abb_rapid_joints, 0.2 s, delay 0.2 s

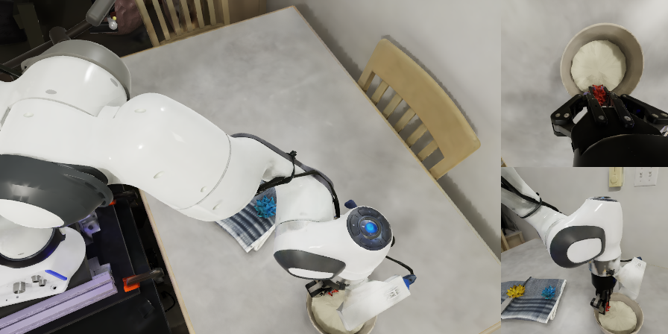R joints -35 37 4 -106 -3 144 -124, 544 -337 58, 0 0 -100, -100 -3 0, 28. Camera 290 -465 931, 22 47 -85, 91 -42 0
MoveAbsJ [-35.3,36.9,3.7,-106.4,-2.5,143.6,-123.7], vmax, fine, tool0;
g_MoveTo 28.1;

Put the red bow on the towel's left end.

MoveAbsJ [-35.2,36.4,3.7,-106.8,-2.5,143.5,-123.7], vmax, fine, tool0;
g_MoveTo 0.2;
